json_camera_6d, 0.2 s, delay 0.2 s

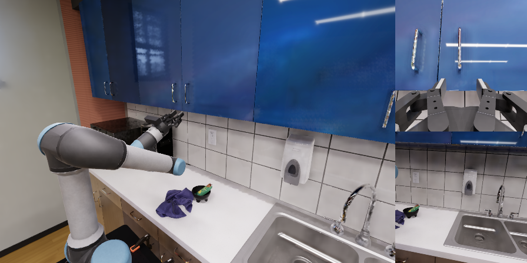R -104 -92 986, 58 -62 52, 75 18 -63, 47. Camera 751, 0 -96 -27
{"arm": {"position": [-0.104, -0.092, 0.986], "rotation": [-0.302, -0.762, -0.572, 0.754, 0.176, -0.633], "gripper": 0.047}}

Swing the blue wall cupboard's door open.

{"arm": {"position": [-0.093, -0.118, 0.994], "rotation": [-0.369, -0.680, -0.634, 0.754, 0.180, -0.632], "gripper": 0.026}}
